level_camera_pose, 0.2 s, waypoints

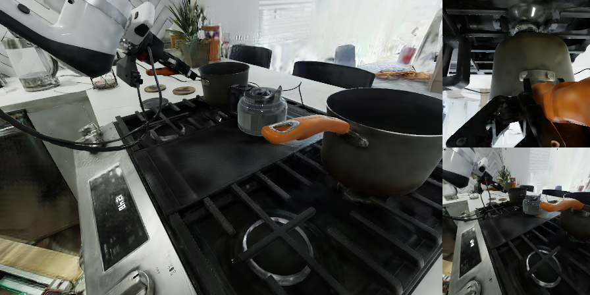R -103 164 663, 64 63 44, -56 0 83, 30. Camera 309, -3 54 84, 100 5 0
R474541416564563544444500583030

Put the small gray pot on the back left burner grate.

R474541415565563543444500583059
